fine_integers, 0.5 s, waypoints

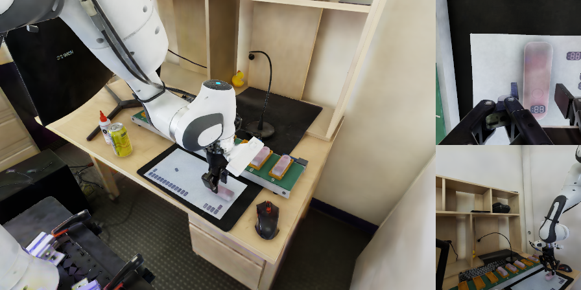R 502 -170 40, 0 -1 -100, -100 0 0, 46. Camera 86 -468 632, 62 45 -64, 58 -81 -1
50173,-17012,4023,22188,-22208,136,4604

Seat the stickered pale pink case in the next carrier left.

49969,-17617,2846,22475,-21891,-5,4597
